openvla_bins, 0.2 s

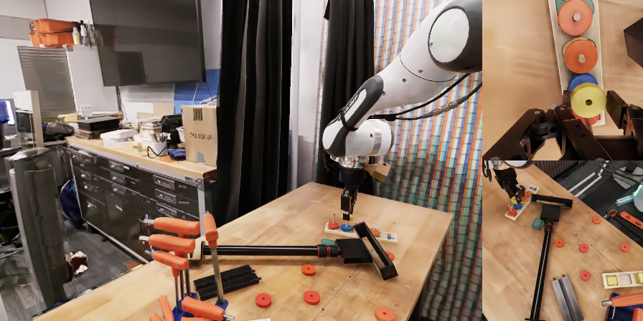R 348 176 921, 2 97 25, -52 22 -82, 36. Camera 475, -2 -97 -25

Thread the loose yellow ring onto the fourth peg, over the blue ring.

128 129 128 128 128 128 0
